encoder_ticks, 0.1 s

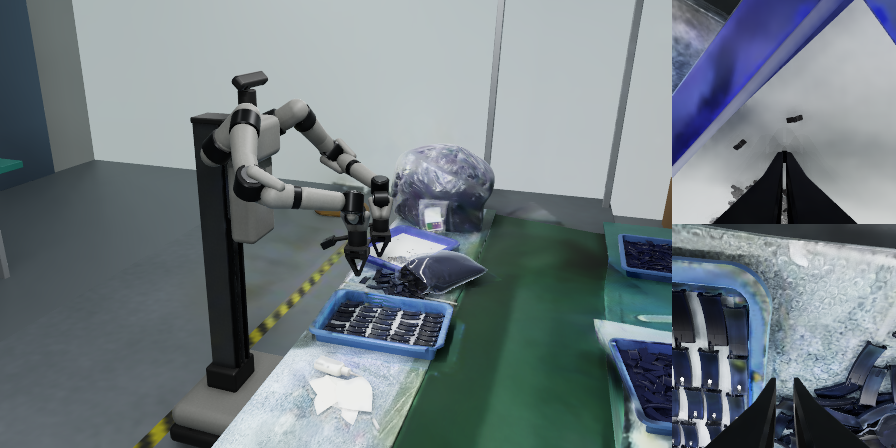R joints -42 46 -47 -96 -57 -63 -66, 421 -172 92, 4 -4 -100, -13 99 -4, 11. L joints -25 46 -42 -105 -51 -32 -79, 402 137 26, -1 1 -100, -34 94 1, 2. Camera 906 -1720 836, -32 88 -34, 94 34 0
1573,2572,1510,959,1405,1336,1299,11,1768,2567,1571,858,1466,1681,1152,2

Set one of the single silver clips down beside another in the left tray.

1544,2480,1474,982,1445,1349,1234,12,1767,2558,1572,865,1456,1678,1159,1
